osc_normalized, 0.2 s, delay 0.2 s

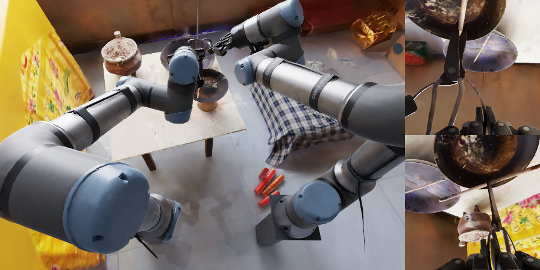R 529 5 313, 26 72 -65, -91 41 8, 8. L 506 99 316, 82 6 -57, -15 98 -12, 8. Camera -182 25 918, 50 1 -87, 2 -100 -1

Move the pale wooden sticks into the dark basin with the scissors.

[0.071, 0.025, 0.001, -0.001, 0.003, -0.003, 1.00, 0.071, 0.025, 0.000, 0.000, 0.000, 0.000, 1.00]
